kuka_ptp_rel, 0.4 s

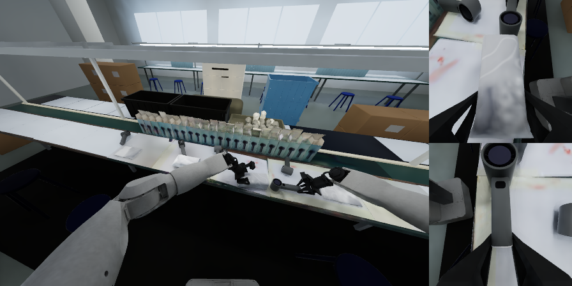R joints -48 -73 75 79 -31 0 57, 537 -452 44, 12 54 -83, 97 -23 -1, 33. L joints 58 20 -81 -70 28 21 47, 603 -149 59, -7 -68 -73, -100 9 1, 80. Torso joints -307. Base. Camera 155 61 724, 77 0 -64, 1 -100 1

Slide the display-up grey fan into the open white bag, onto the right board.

R: PTP_REL {A1 0.00, A2 0.29, A3 0.00, A4 0.69, A5 -0.06, A6 -1.27, A7 -1.38}
R: GRIP(0.0)
L: PTP_REL {A1 1.77, A2 -1.46, A3 -1.52, A4 3.39, A5 -1.27, A6 -4.37, A7 4.82}
L: GRIP(75.7)
